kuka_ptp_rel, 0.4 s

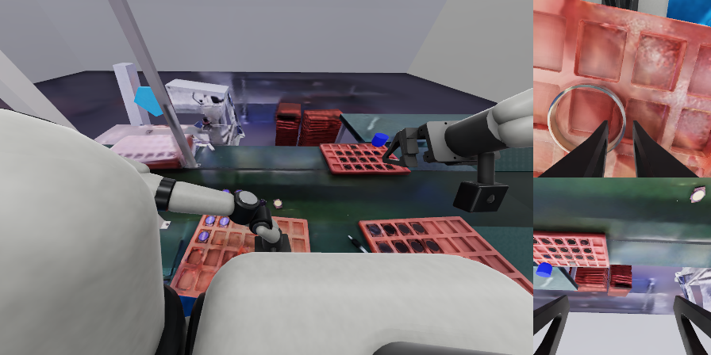R joints 59 92 127 -127 33 -67 -99, 321 -243 403, 57 0 -82, -4 100 -2, 89. L joints -59 48 -98 -124 -36 -10 -64, 207 39 70, -27 -3 -96, -8 100 -1, 21. Torso joints 618. Base. Camera 65 60 598, 70 0 -71, 0 -100 1

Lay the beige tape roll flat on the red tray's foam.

R: GRIP(89.7)
L: PTP_REL {A1 -8.33, A2 6.50, A3 3.17, A4 -9.31, A5 8.75, A6 -1.73, A7 -4.77}
L: GRIP(22.0)
